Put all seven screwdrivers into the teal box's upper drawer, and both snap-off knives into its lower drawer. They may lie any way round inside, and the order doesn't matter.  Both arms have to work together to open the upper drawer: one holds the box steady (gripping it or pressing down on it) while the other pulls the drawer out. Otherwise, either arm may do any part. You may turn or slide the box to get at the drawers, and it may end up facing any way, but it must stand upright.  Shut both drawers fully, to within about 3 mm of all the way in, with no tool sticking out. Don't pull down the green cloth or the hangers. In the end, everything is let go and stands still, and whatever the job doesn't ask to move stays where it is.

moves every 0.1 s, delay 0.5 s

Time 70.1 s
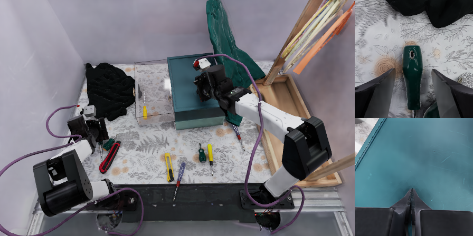C559 R516668387456553573585499553000 L401707360488566575599498517054

R507536482486499493500 L500505498499498500460
R507537482486499493500 L501505497499498499460
R507536482486499493500 L501505497499498499471
R507537482486499493500 L501505497499498500471
R507537482486499493500 L501505497498498499471
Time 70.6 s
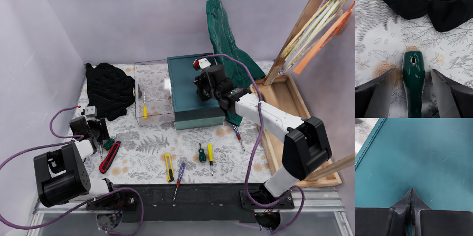C559 R516668387456553573585499553000 L400709363487564576598499518048

R507537482486499493500 L502491497
R507537482486499493500 L503477498
R507536482486499493500 L511464504499502497490
R507537482486499493500 L517451514503504497490
R507536482486499493500 L513457517505503498490
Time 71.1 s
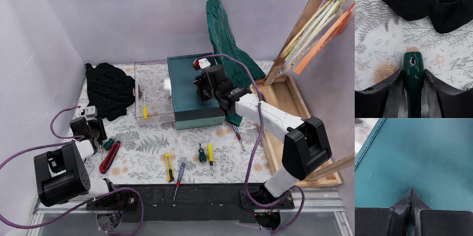C559 R516668387456553573585499553000 L400709363486563577598500519030

R507536482486499493500 L507471512503502498490
R507537482486499493500 L501485504
R507537482486499493500 L499488503
R507537482486499493500 L498485507
R507537482486499493500 L497483509504501501490
